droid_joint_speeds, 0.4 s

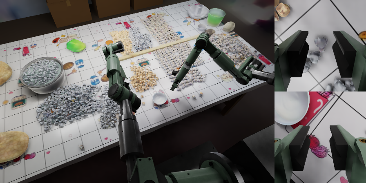R joints 155 -92 -103 -58 39 107 1, 513 -43 89, 0 30 -96, 62 -75 -23, 23. L joints 7 92 -50 -1 -67 89 116, 623 236 52, -20 -24 -95, -76 65 0, 28. Camera 3 437 973, 53 -23 -82, -40 -92 0

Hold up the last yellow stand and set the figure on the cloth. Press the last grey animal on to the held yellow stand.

[-0.08, -0.17, -0.02, 0.19, -0.01, -0.97, -0.75, 0.69, 0.00, 0.00, 0.00, 0.00, 0.00, 0.00, 0.00, 0.60]
